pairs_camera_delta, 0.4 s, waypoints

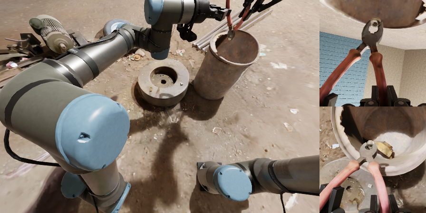R 300 -322 401, -6 32 94, 55 80 -24, 16. L 260 -371 449, 92 -22 32, -37 -75 55, 14. Camera 747, -2 -43 -90

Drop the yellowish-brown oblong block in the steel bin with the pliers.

R: position x=+7 y=+10 z=+0 rotation rx=+5.4 ry=-4.7 rz=-2.4 | L: position x=-2 y=-6 z=+7 rotation rx=-5.5 ry=+4.8 rz=+2.0 grip=-14
